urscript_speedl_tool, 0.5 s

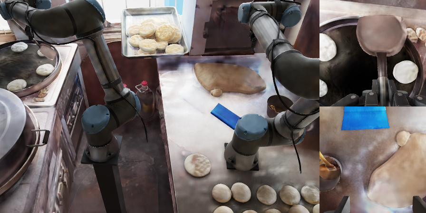R 471 799 1142, -3 100 5, -64 -6 77, 86. L -697 876 1390, -23 97 -2, 8 -1 -100, 17. Camera 1102, 0 71 70, 100 0 0

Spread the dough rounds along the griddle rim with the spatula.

speedl(in_tool([0.000, 0.000, 0.000, 0.00, 0.00, 0.00]), a=5) # right
rq_move(5) # right
speedl(in_tool([0.250, 0.124, -0.094, -0.05, 0.35, -0.53]), a=5) # left
rq_move(254) # left
